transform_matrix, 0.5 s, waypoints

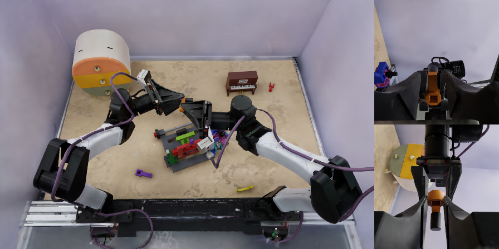R 271 15 289, 11 99 -8, -4 9 100, 22. L 314 29 289, 41 -91 8, -2 7 100, 36. Camera -162 13 966, 49 -1 -87, -1 -100 0
right matrix: -0.993 -0.041 0.110 0.271 0.106 0.086 0.991 0.015 -0.050 0.995 -0.081 0.289; gripper: 0.022
left matrix: 0.912 -0.024 0.410 0.314 0.411 0.075 -0.909 0.029 -0.009 0.997 0.078 0.289; gripper: 0.036

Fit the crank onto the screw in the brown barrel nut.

right matrix: -0.992 -0.035 0.123 0.270 0.119 0.087 0.989 0.015 -0.046 0.996 -0.082 0.289; gripper: 0.035
left matrix: 0.914 -0.021 0.404 0.315 0.405 0.078 -0.911 0.030 -0.012 0.997 0.080 0.289; gripper: 0.000
